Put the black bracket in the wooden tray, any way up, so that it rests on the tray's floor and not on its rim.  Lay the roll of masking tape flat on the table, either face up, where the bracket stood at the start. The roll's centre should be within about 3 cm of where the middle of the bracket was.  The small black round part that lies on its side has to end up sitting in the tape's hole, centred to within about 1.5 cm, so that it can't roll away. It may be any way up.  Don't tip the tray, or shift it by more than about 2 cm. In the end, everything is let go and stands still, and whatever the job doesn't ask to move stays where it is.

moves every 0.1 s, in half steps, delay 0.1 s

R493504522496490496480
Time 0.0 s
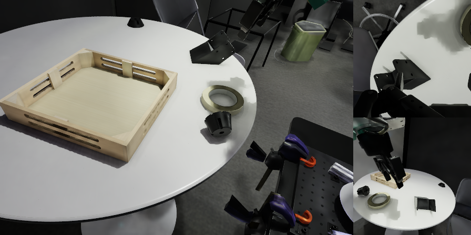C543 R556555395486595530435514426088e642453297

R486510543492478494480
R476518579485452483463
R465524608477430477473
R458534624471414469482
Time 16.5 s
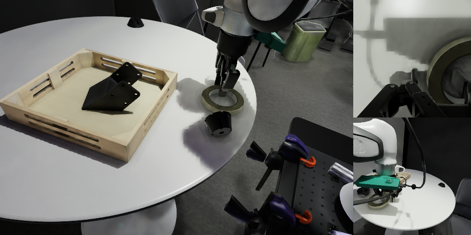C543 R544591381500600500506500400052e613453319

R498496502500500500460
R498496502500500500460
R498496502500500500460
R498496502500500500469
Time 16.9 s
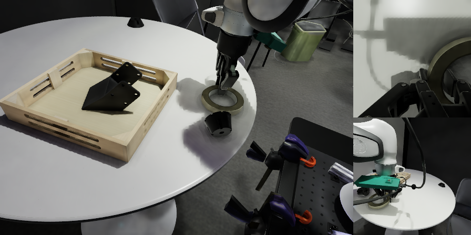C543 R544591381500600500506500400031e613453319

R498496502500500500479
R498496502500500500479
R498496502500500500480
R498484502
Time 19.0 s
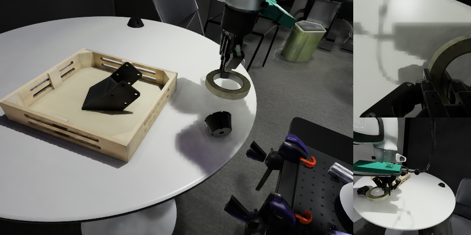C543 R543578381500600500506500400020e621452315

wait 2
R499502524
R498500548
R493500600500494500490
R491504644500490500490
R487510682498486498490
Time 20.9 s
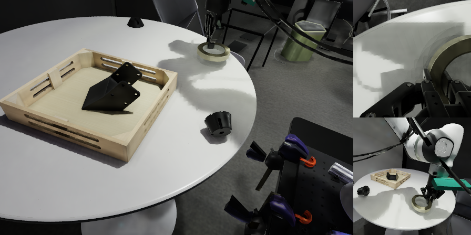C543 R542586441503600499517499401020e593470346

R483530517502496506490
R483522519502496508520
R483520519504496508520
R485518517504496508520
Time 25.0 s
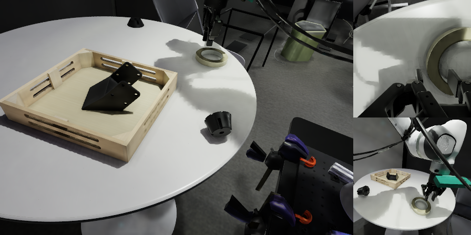C543 R539581442499600499519499402041e595469345

R504434414506502498520
R506456376508500498513
R505478340510500498526
R506488320514500501517
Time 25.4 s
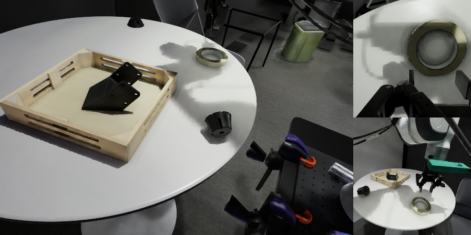C543 R538570433499600500519500402060e600463338

R505494310518500503515
R507496306520500507508
R509494308520500509500
R509494310520502509500
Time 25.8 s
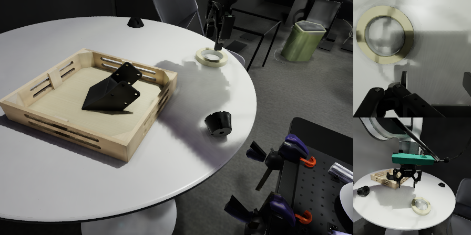C543 R537569403501600506520505402077e613454322

R509492314522502509500
R507490316522502509500
R504490320520500511500
R502490322520500511500
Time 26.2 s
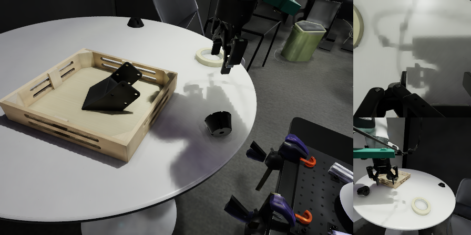C543 R537569373501599513519513403077e628451308

R500494338518500511500
R497498350516500511500
R496512380512500511500
R495526402510500508500
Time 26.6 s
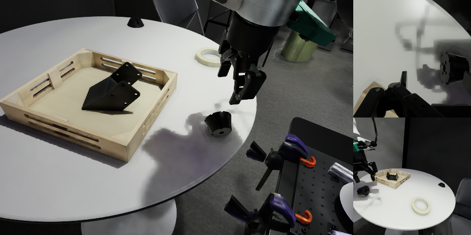C543 R538569347499598520520520404077e639452299

R491544444506502508500
R485560475504502508500
R482564501504500508500
R479568513502500506500
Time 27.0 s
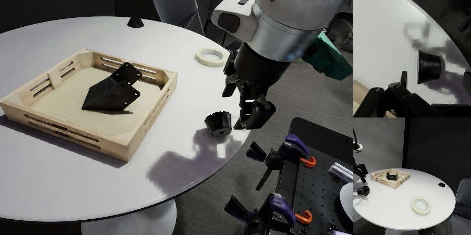C543 R539574337498597523519523405077e641452297

R477562517
R475554515
R473538511
R474524507
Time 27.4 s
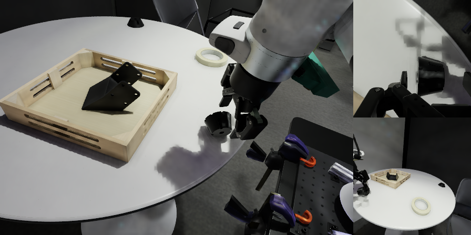C543 R540581338497597524518524405077e636452298

R476512503
R476506503
R474504503
R480504503
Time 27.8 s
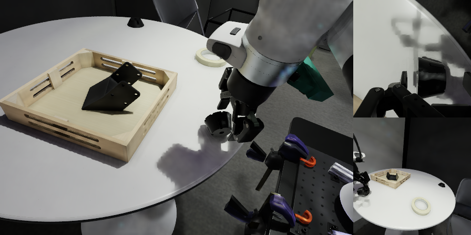C543 R539584338497597524518524405077e633451299

R484504503
R488502503
R492500502
R496500502
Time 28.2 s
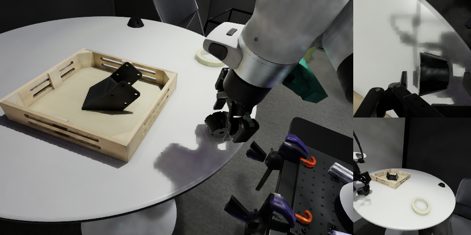C543 R537584339495597524518524405077e631451300

hold
hold
hold
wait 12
R504498498500500500460
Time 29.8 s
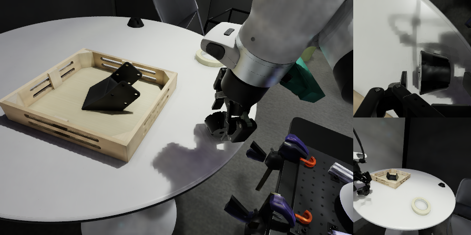C543 R536585339495597524518524405077e630451301

R506498498500502500460
R506498498500502500460
R506498498500502500460
R506498498500500500460
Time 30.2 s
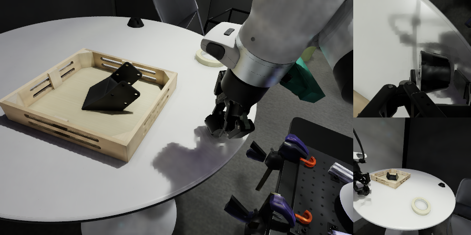C543 R536585339495597524518524405051e630451301

R506498498500500500460
R506498498500500500463
R506498498500500500464
R504486498500500500464
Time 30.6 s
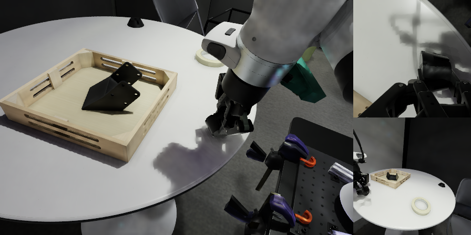C543 R536585339495597524518524405036e631451300

R502476498
R502456498
R502440496
R500436494
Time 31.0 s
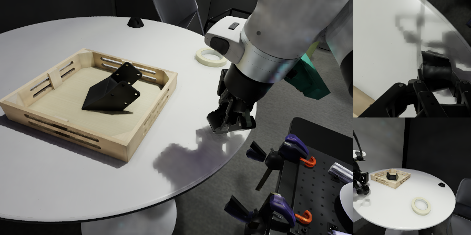C543 R537582339495597525517525405036e633451299

R496438494
R496458494
R496476494494496496490
R496490494494496496490
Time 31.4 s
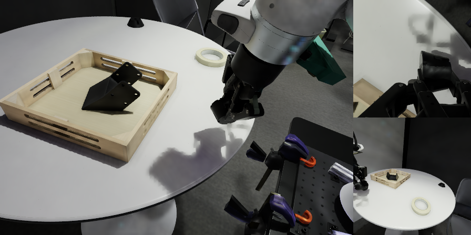C543 R537574339494596527516527405036e641452296

R494496494494496496490
R492498494494498496490
R492498494494498496490
R492498496494498498490
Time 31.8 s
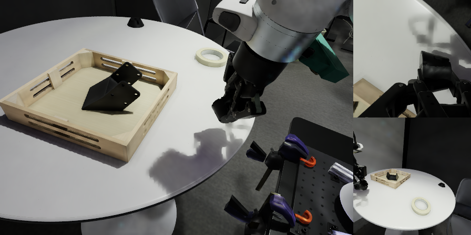C543 R538573339495596526516527405036e642453296

R492500498
R494502500
R496504500
R496506500
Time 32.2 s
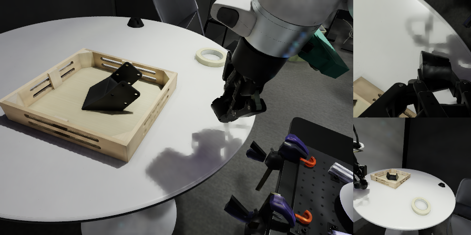C543 R537572339495597524517525405036e642452297

R498504500
hold
hold
hold
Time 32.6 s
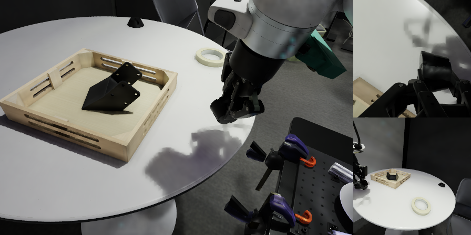C543 R537573339496597524518524405036e640452297

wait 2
R501498522
R504498544
R506498588
R508500625
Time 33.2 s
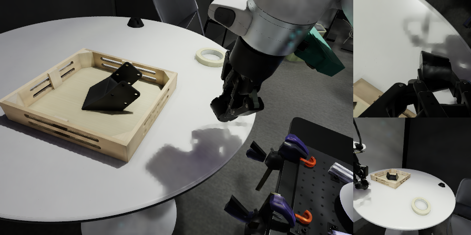C543 R537573340496597523517524404036e640452298

R507502652
R504504664
R500506666
R498508666504496500490
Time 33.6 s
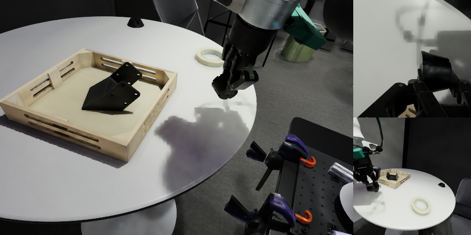C543 R540572359496597522516523404036e637451301

R496508666504496500490
R496508666504494500490
R496508668506494500490
R496508668506496500490
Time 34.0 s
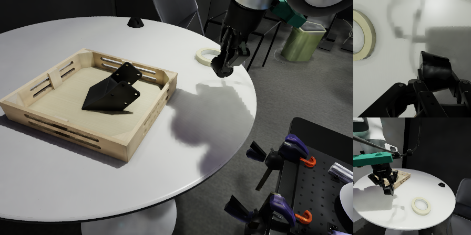C543 R542572382496598522516522404036e629451308

R494508666
R492508664
R489512652
R489516642
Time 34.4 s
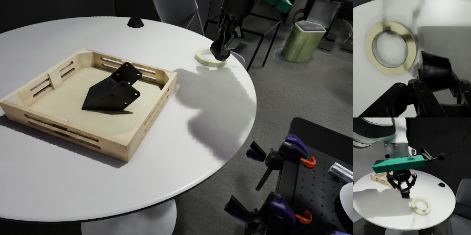C543 R544572409496597523516523404036e619453319

R486526617
R487534600
R487540569
R486542549
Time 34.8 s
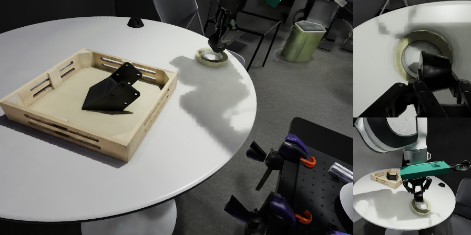C543 R545575425497597523517523404036e610456327

R487542529
R487540519
R489536514
R491532512
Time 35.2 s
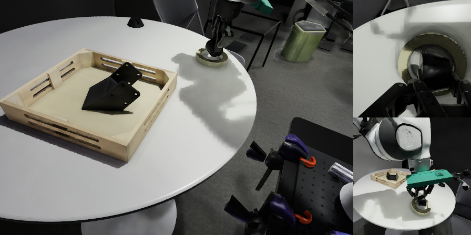C543 R544580428497597523517523404036e606458331

R492520510
R492510508
R492504508
R492500508
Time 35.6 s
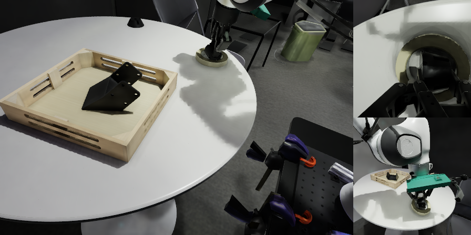C543 R544584429498597523517523404036e604459333

R492498508
R492500508
R494500504
R496502500
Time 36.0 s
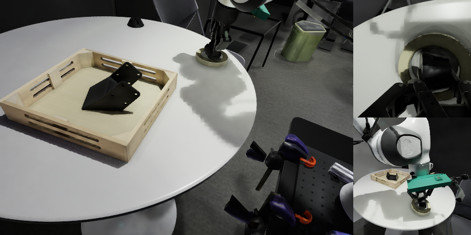C543 R544584429497597524517524404036e604459333

R498502498
R498502496
R500502496
R502500496
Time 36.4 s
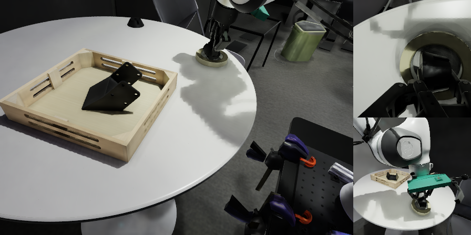C543 R543584430495597524517525405036e604460334

hold
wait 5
R500498498500500500527
R500498498500500500527
R500498498500500500527
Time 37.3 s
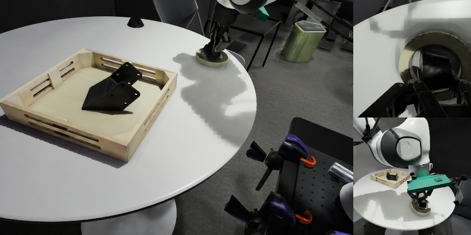C543 R543585430496597524517525405039e604460334

R500498498500500500520
R500498498500500500511
hold
hold
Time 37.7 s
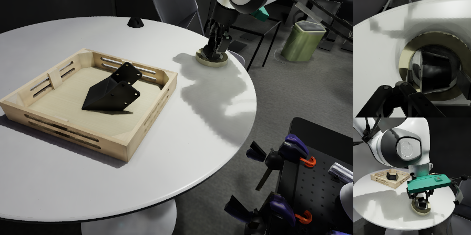C543 R543585430495597524517525405063e604460333

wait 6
R500486496
R502472492
R503446486
R507424478
R511406471
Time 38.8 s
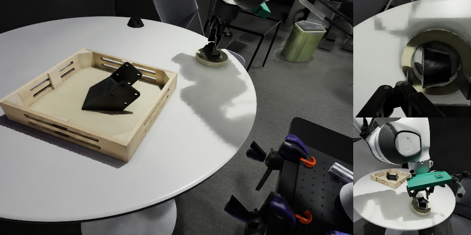C543 R542580429494597525517526405063e606458331

R514394467
R515408469
R517428473498502494500
R515460481498502494500
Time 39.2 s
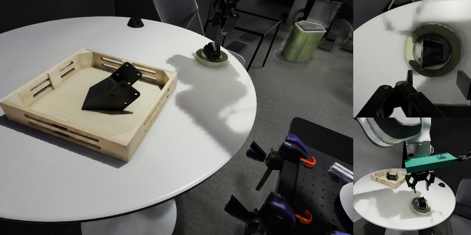C543 R542566426493597525518526405063e613455325

R513486489498502494500
R510500494498504494500
R510506498498504492500
R508504500498504492500
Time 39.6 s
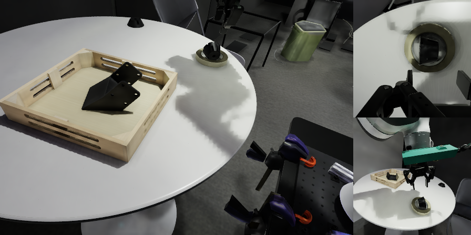C543 R543562424492597524518525405063e616453323

R508502500498504494500
R504500502
R502498504
R500498506
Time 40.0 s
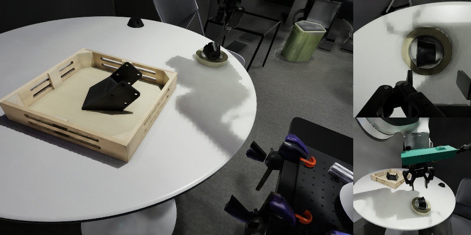C543 R544563423495597524518524405063e616453323

R498496506
R498498506
R498500506
R498502504
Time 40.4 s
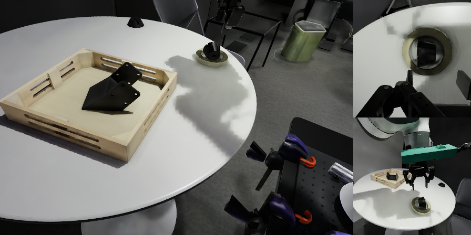C543 R544562424495597524517524405063e616453323

R500504504
R500504504
R500504504
R500504504
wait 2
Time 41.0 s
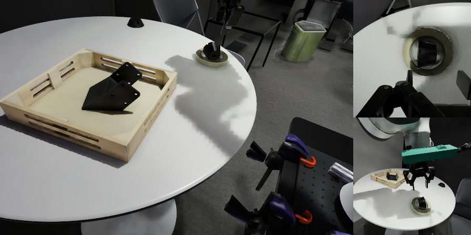C543 R544562424496597524517524404063e616454323

hold
hold
hold
hold
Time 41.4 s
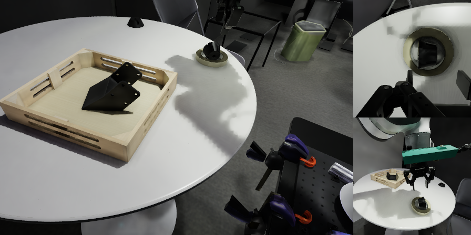C543 R544563424496597524517524404063e615454323

hold
hold
hold
hold
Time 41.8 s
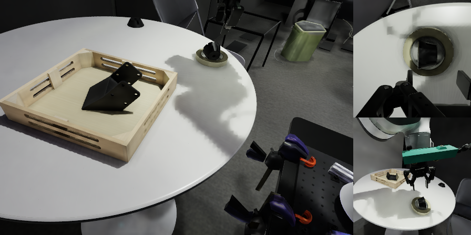C543 R544563424496597524517524404063e615454323

hold
hold
hold
hold
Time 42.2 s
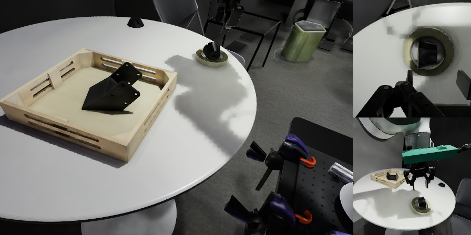C543 R544563424496597524517524404063e615454323

done
